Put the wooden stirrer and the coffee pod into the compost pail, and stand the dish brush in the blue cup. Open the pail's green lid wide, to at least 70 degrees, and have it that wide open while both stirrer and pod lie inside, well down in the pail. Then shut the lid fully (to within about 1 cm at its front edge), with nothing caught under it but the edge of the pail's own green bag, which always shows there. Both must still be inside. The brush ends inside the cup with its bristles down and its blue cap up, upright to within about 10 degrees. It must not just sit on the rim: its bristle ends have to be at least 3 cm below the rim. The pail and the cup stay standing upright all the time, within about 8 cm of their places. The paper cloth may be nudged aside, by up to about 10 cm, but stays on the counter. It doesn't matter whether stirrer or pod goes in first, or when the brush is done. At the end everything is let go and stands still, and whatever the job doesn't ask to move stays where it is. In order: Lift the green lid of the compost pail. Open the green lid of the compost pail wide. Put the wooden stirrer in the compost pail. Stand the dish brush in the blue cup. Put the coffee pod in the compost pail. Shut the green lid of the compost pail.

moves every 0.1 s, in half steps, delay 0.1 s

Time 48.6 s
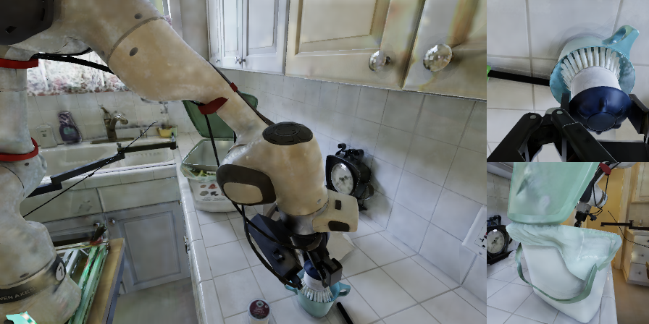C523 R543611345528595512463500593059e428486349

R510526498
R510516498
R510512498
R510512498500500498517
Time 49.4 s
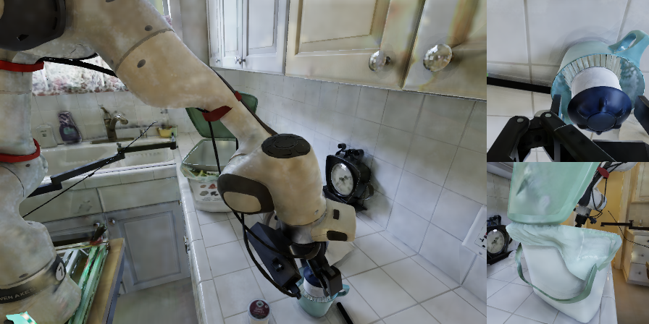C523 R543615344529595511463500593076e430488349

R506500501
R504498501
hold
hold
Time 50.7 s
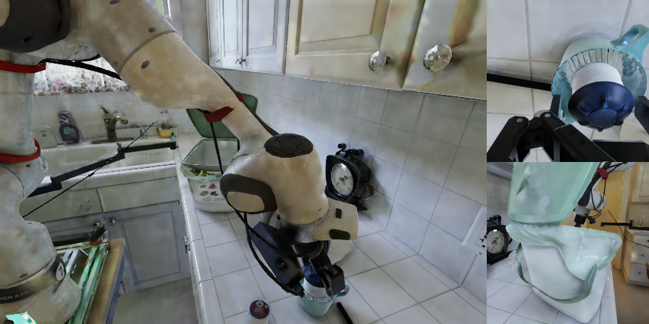C523 R544615345529595511462501593076e431488350

hold
hold
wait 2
R489472496
R480442492
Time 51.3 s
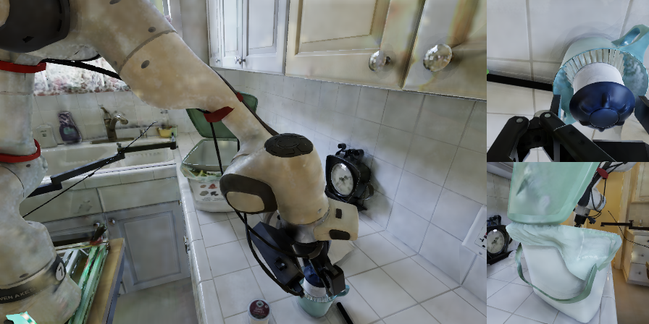C523 R544615344529595510463501593076e431488350

R449424482502492500500
R417412477506486499500
R371438462508472498500
R336466451507460496500
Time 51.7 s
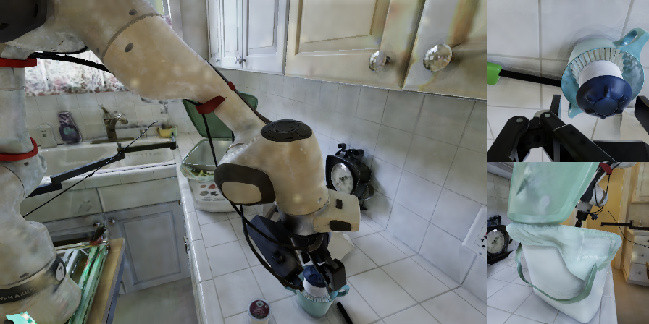C523 R541608341529595510461502592076e425484348

R318490443509454494500
R314502443510452490500
R340500458510458490500
R367496471510464488500
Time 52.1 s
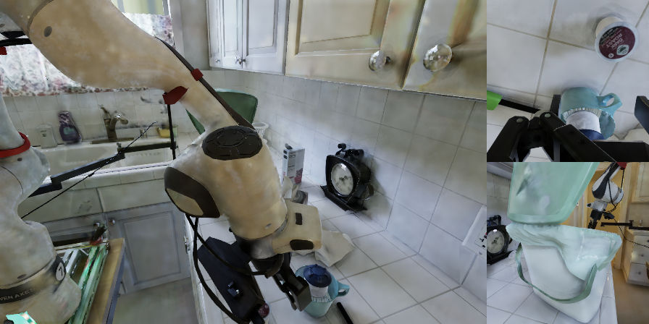C523 R519608331526595518444500583076e412478342

R414488492508476490500
R450484505506484491500
R476482511505490493500
R486484511505494493500
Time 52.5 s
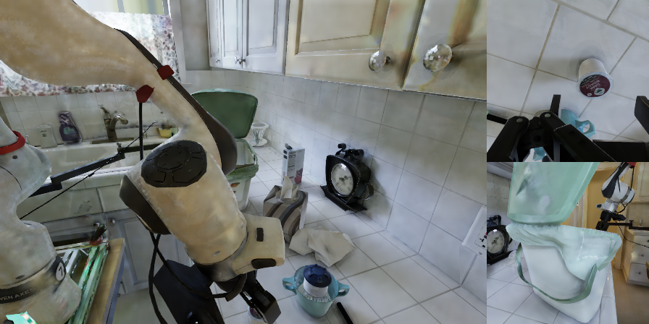C523 R507609327526594522435500576076e403476339

R490486508503494493500
R491488508503496493500
R493488508503496495500
R495490503
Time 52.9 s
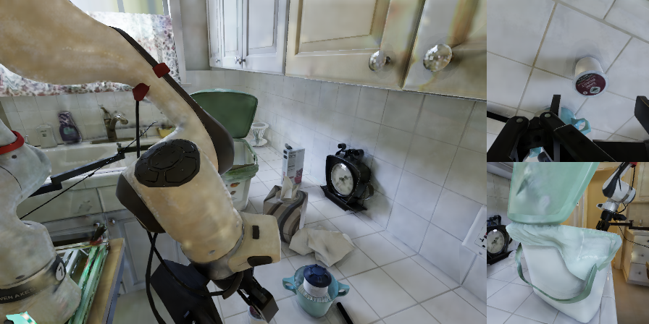C523 R506608328527593524434500575076e402475339

R496494501
hold
hold
hold
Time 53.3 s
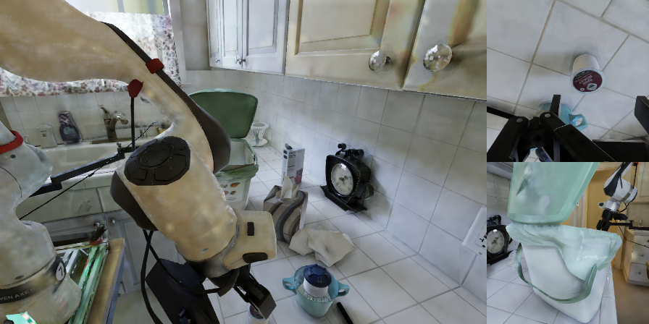C523 R505607329528593525433500575076e400475339

hold
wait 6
R509524502
R516546507
R523572513
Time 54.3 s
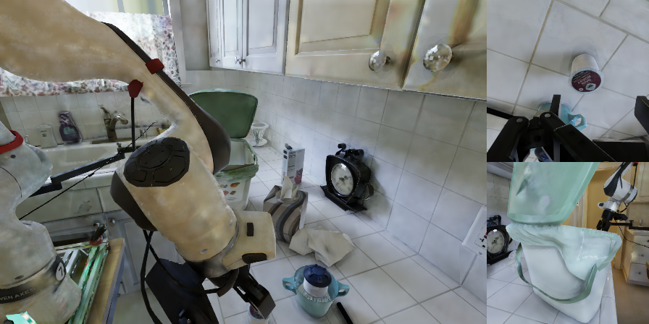C523 R505608329528592526434500575076e401475339

R534590513
R539588510494500499500
R541580508492500500500
R537566502492500500500
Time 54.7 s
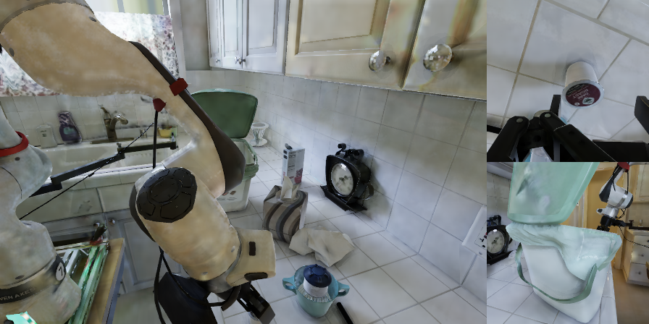C523 R506616332528592528434497575076e409477341

R535552501491500498500
R530534498491500498500
R523520495493500497500
R519510492493500497500
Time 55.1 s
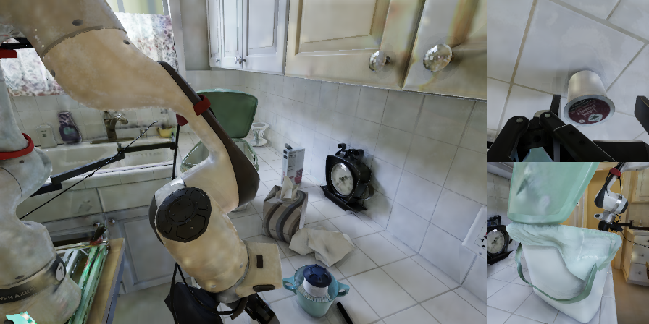C523 R508625334527592527434497575076e418481343

R517504492493500497500
R515502493493500497460
R515502493493500497460
R511504494494500499460
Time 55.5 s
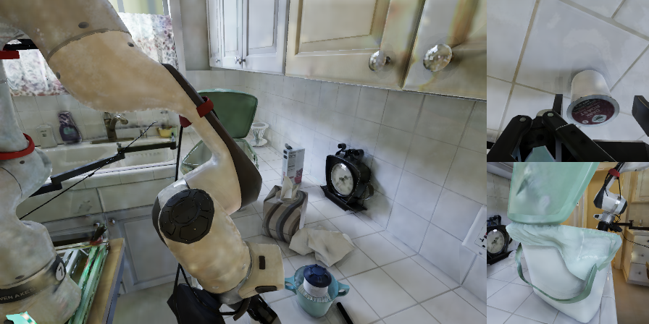C523 R509625334527592527434498575072e419481343

R507506496496500499460
R503504497498500500460
R499506496498500500460
R497506495498500500460
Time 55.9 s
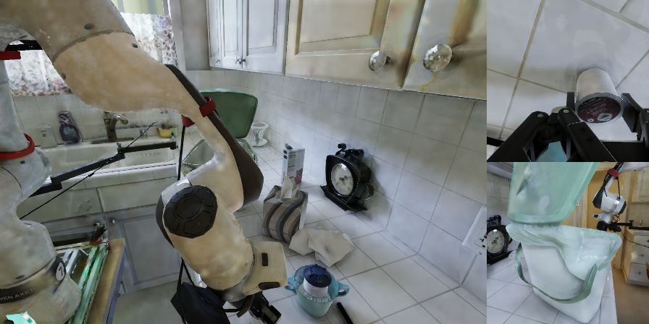C523 R511625334529593525434500575050e420481344

R497504495498500500460
R497504495
R497504495
R497504495
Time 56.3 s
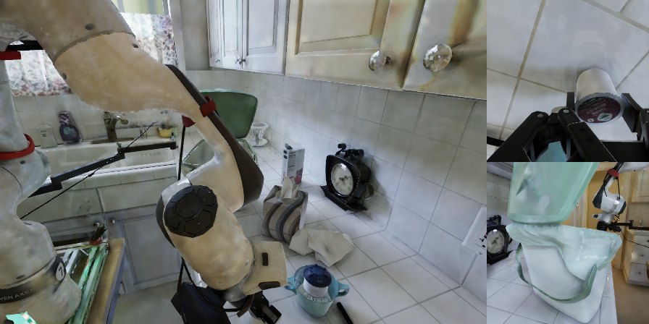C523 R511625333529593524434501575050e419481344

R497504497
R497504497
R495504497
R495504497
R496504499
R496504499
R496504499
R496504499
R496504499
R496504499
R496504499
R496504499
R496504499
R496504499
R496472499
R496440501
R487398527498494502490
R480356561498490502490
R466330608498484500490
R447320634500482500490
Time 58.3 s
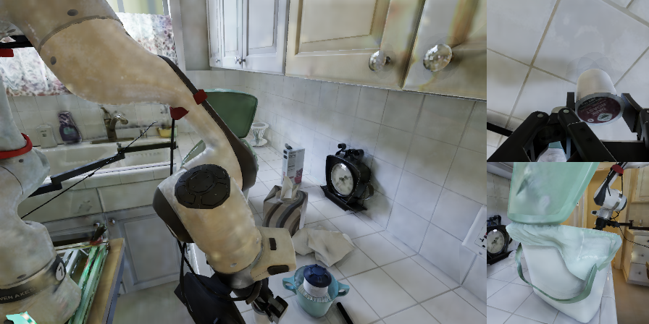C523 R513617333526595520430504571050e414479343

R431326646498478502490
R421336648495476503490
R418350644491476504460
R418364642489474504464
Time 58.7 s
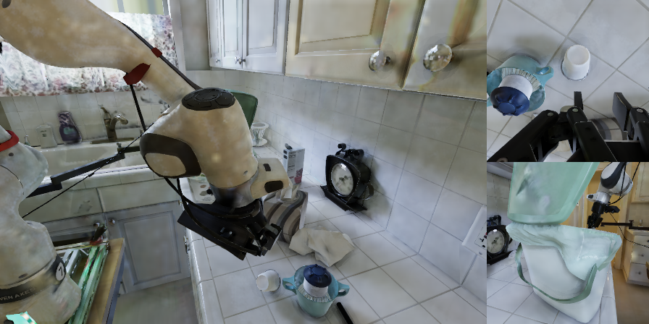C523 R510598351523595521422505563036e396474342

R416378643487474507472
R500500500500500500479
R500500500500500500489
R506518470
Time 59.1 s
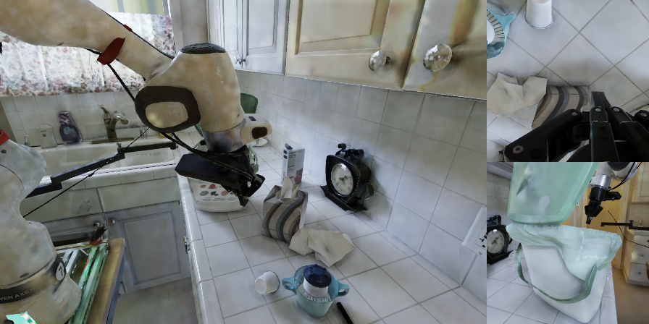C523 R504584371520596521415506552001e383474342

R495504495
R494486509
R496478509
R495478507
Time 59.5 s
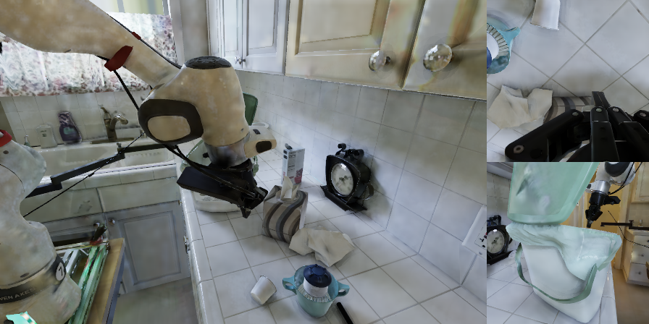C523 R504588368519596521415505553000e387474342

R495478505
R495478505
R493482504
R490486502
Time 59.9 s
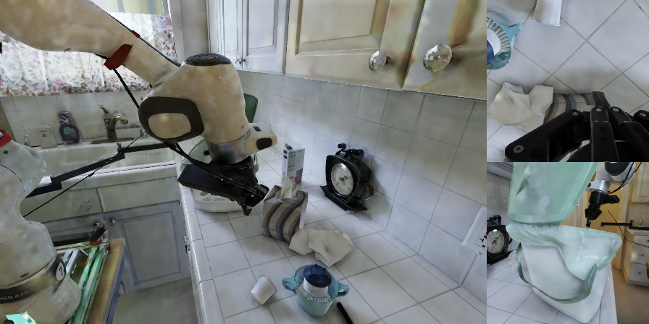C523 R505586369520596521415506552000e386474342

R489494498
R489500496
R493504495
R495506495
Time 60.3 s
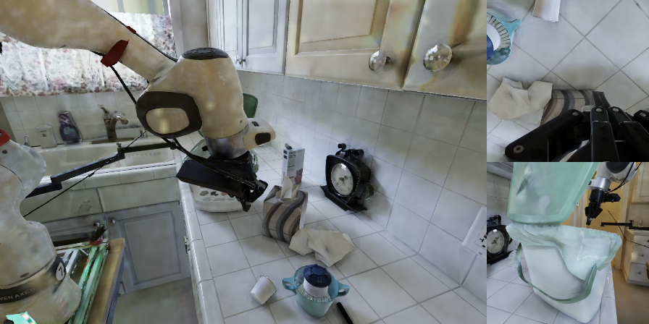C523 R504584370520596522415506552000e384474341

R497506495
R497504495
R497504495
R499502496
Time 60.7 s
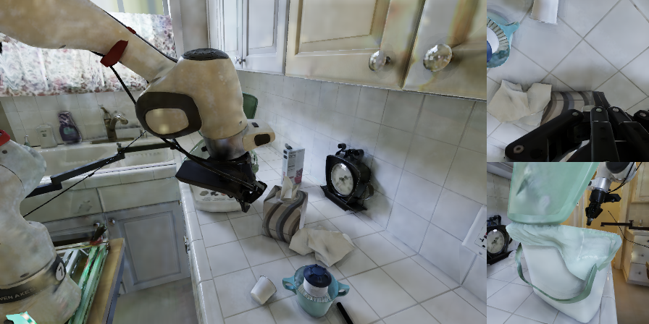C523 R504585369519596521415505553000e384474341

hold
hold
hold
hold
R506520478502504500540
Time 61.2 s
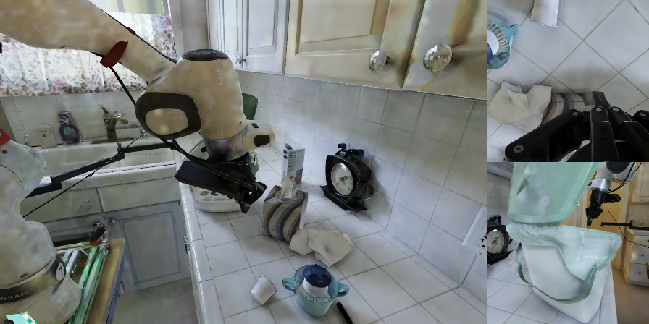C523 R503585369519596521415506553000e384474341

R509540457504508499540
R517574425506514501540
R524602401510520500540
R531620387512520499540
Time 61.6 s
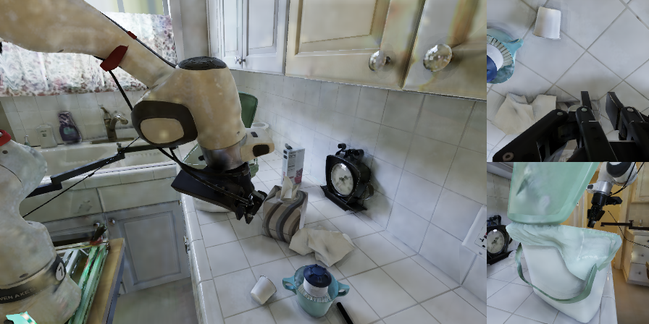C523 R503590363519596521418504557027e386474341

R536630380510520498534
R535614396506516499525
R533596413503512497516
R531562446502506498506
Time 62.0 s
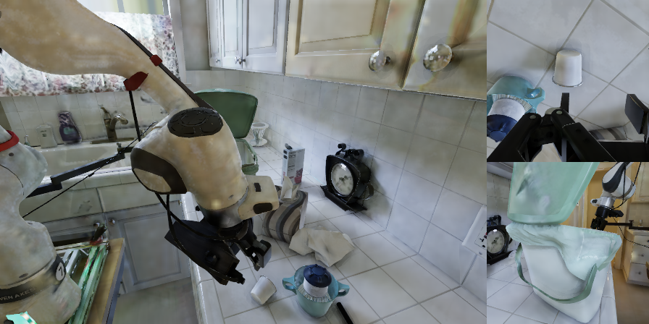C523 R504606347521595525425499566063e397475341

R532534469
R531516483
R528508488
R524506489
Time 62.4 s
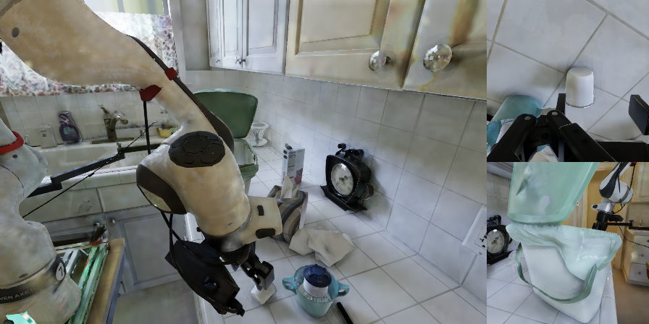C523 R506611343521595525427498568066e404476342

R520508490
R513508493
R508506498
R502504502
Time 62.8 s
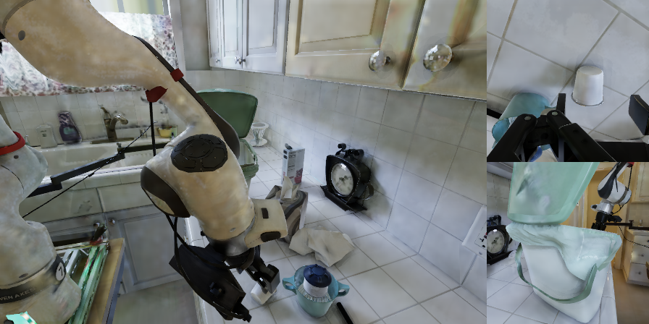C523 R508611341522594525426500568066e406476342

R501500504
R499498504
R498496502
R498496500
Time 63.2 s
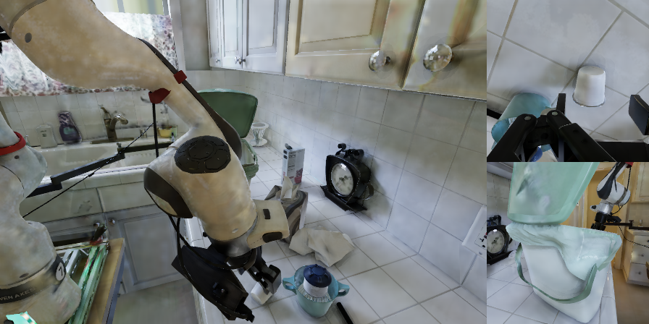C523 R509612342522594525426500567066e407477342

R498496500
R496496501
R496496501
R496496501
R496496501
R502518508
R508540517
R513566524
R518592527
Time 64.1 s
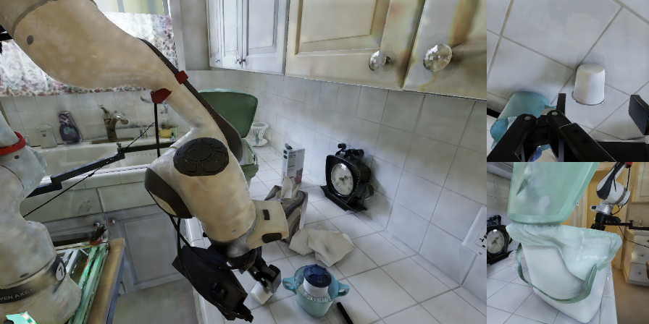C523 R509612342523594526426500568066e407477343

R521594524
R525588519
R525574513
R524562509
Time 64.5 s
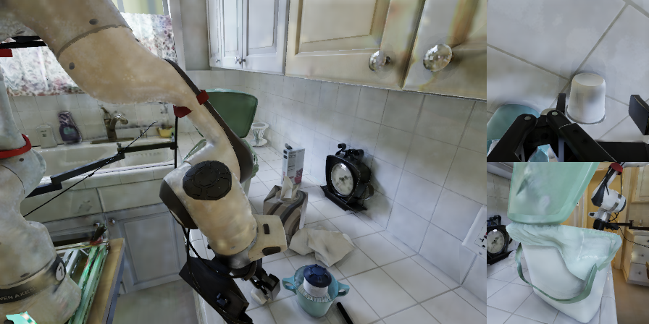C523 R510622346523594526427499568066e416480346

R520544506
R515530501
R510518500
R508512498
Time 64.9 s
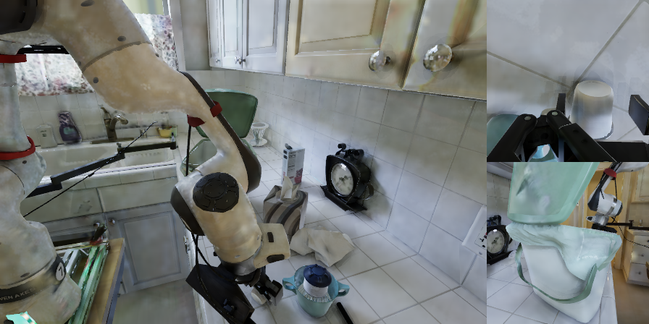C523 R512629348522594525426499568066e423483349

R508510498500500498460
R506510499500500498460
R506510499500500500460
R503510497500500500460
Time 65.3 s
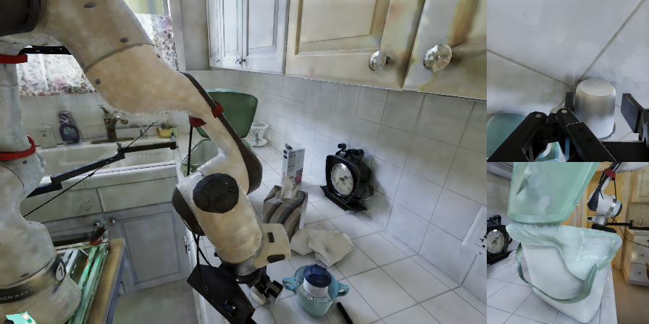C523 R512629348523594525426500568047e423483349

R503506497500500500460
R502504498500500500467
R498504498500500500467
R498504498500500500467
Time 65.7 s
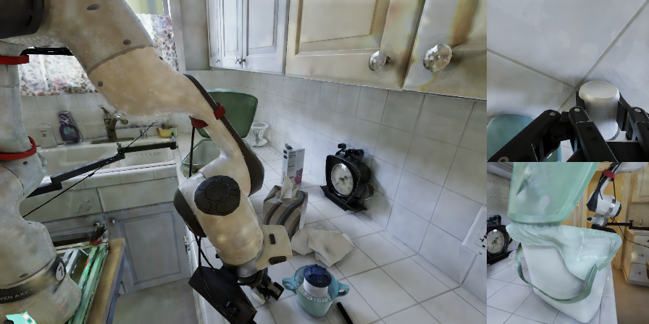C523 R513630348523594525426500568033e424484349

R498504498
R498504498
R498504498
R498504498
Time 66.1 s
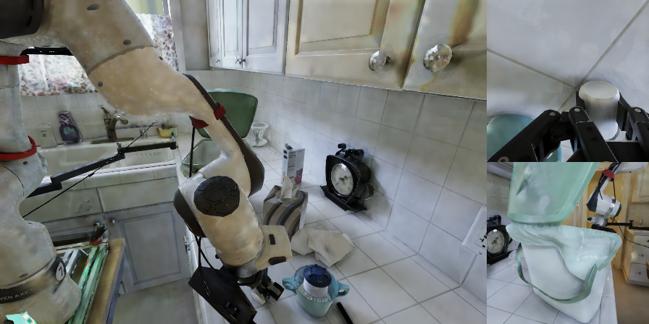C523 R513630348524594525426500568033e424484349

R498504498
R498504498
R498504498
R498504498
R498504498
R498504498
R498504498
R498504498
R498502498
R498502498
R498502498
R498502498
R498502498
R496468501
R497432503
R487390534500508508490
R478350568503518512490
R459326615505526515490
R441318644508532519490
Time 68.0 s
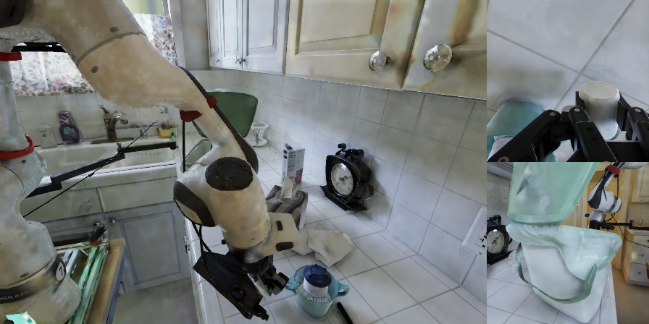C523 R515622350520596521428500570033e418481348

R424326653507536521490
R418336650505538523490
R417350649501540524490
R421360646499542525490
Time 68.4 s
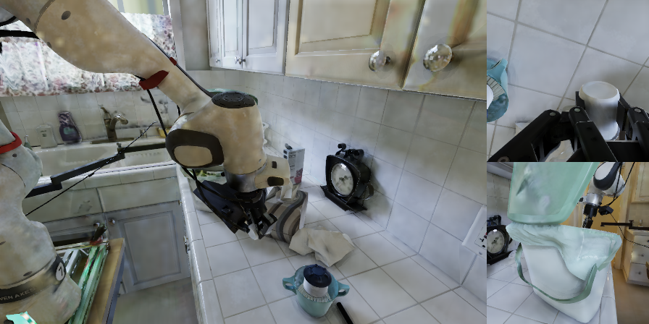C523 R509600373514597521440492580033e402475346

R427370646495544526490
R431376646493544526490
R434388649489546527490
R436398649487548527490
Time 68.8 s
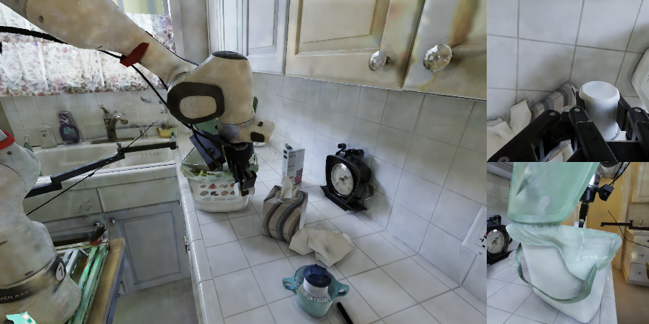C523 R500585397505598519458485589033e393474347

R436412653485550528490
R441426656483550528490
R445446657479550527490
R450460658477550527490
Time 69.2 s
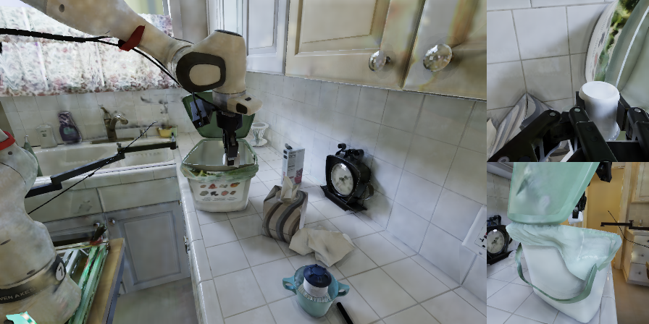C523 R490574423495599516480483597033e395475351

R461472635478544523490
R472478610479538519490
R488478560484526512490
R498476521487518505490
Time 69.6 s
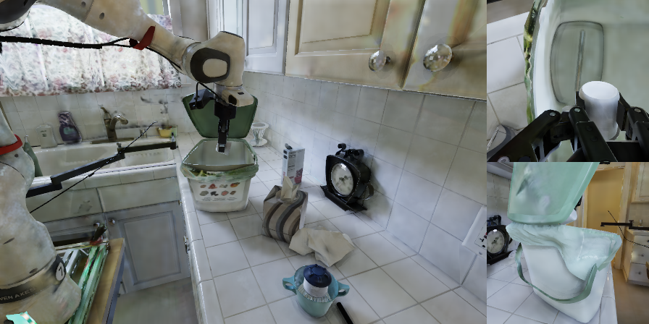C523 R482574445486598512500487599033e404477359

R501472496488512501490
R499468484487510499490
R496466480487508499490
R494466481489506498490
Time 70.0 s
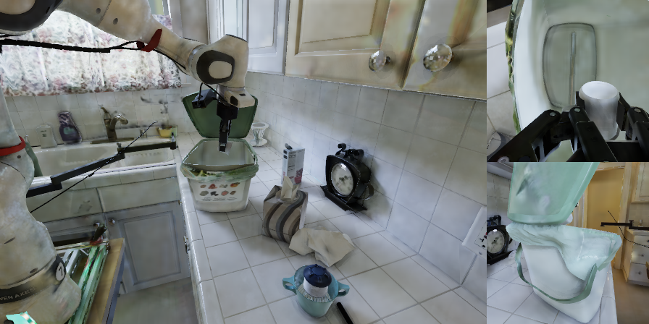C523 R483574448484598512504489599033e407478361

R493470485491504498490
R491478488493504497490
R492486490
R494494491
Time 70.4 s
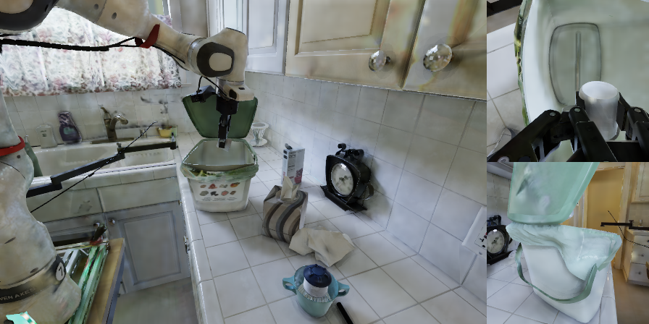C523 R483571447485598508506493600033e407478361

R497500495
R499506496
R499508496
R498508498
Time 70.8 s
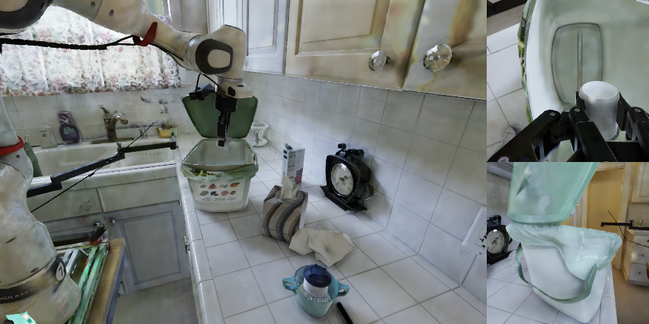C523 R483569446485599507507494600033e406478361

R498506498
hold
hold
hold
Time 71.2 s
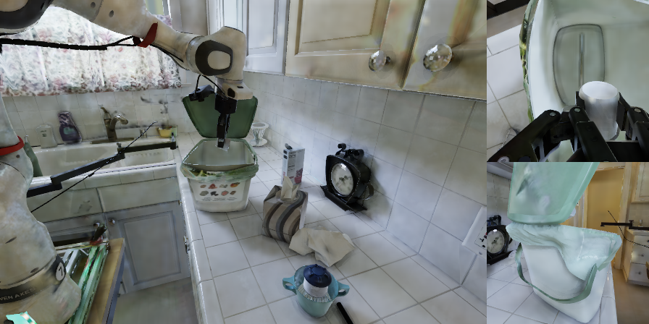C523 R482570446485599507507494600033e406478361

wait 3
R501528506
R500558510
R499600515
R500632518
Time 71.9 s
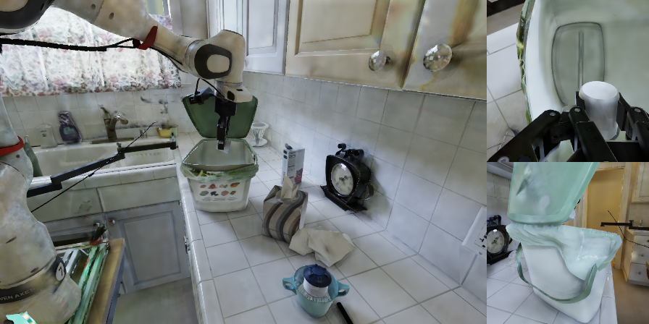C523 R482574446486599507508494600033e406478361

R503654522
R505664525500496502490
R506664527
R506660527
